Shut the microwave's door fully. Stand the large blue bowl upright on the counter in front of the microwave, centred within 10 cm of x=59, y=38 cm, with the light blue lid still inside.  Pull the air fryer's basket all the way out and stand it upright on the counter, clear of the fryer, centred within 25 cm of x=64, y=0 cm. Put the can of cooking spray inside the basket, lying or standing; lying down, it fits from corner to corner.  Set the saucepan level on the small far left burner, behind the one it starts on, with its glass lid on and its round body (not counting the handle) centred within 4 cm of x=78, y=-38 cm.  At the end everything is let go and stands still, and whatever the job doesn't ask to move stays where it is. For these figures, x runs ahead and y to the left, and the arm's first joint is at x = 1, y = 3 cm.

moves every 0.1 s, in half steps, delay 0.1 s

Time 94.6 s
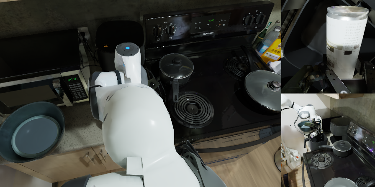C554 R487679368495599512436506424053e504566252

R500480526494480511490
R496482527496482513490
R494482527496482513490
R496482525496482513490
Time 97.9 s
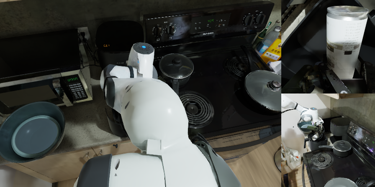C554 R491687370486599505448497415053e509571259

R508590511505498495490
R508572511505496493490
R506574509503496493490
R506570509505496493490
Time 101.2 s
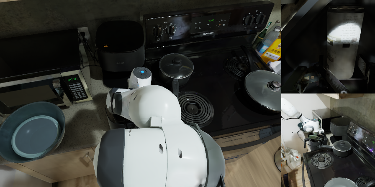C554 R491715372488599507449500414066e510581273

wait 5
R502480498
R503460495
R505424495
R507392491
R506368487
R504354485
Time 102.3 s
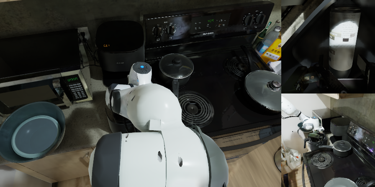C554 R493706373490599508449502414066e509578269

R501352482499500506500
R499356482497500507500
R499364482497498507500
R497370484497496509500
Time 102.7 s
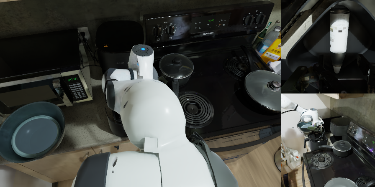C554 R495684372492599508448502415066e507570258

R494394487497496509500
R492414489497494509500
R490450491497494509500
R489476494497494509500
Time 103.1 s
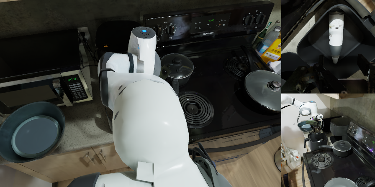C554 R496668370492599508447502415066e506566251

R489494496497494509500
R489498498497494509500
R489498498499494508500
R489498498500494510500
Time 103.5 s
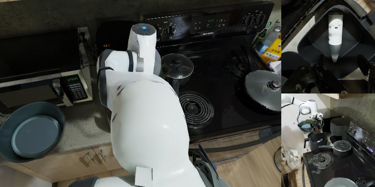C554 R496666370492599508447502415066e505566250

R490498500499496508500
R494500499
R494500501
R496500501
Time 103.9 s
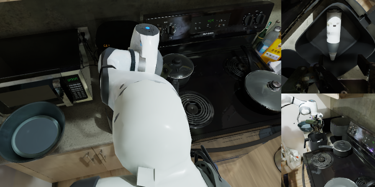C554 R495666370488599507449500414066e506566250

hold
hold
hold
hold
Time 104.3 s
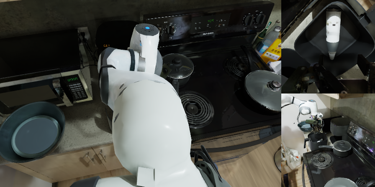C554 R494666370488599507449500414066e506566250

hold
hold
hold
hold
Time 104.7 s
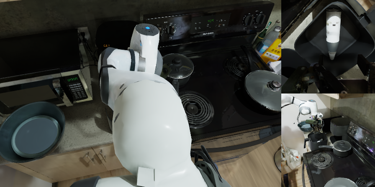C554 R494666370488599507449500414066e506566250

hold
hold
hold
hold
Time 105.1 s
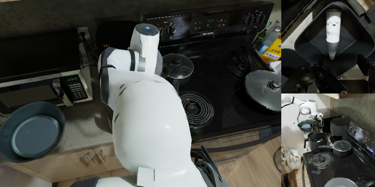C554 R494666370488599507449500414066e506566250

hold
hold
hold
hold
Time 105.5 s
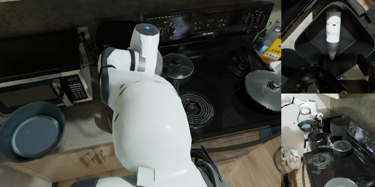C554 R494666370488599507449500414066e506566250

done
